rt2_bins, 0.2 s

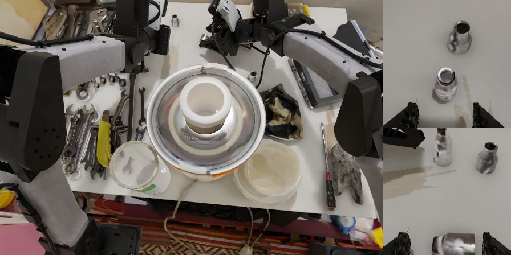R 544 88 43, 21 85 -48, 97 -25 -1, 50. L 539 219 52, 73 -13 -67, -18 -98 -1, 39. Camera 86 67 600, 32 7 -94, 9 -100 -4

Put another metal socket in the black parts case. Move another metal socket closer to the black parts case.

0 129 131 124 128 128 125 115 132 127 120 127 128 130 147
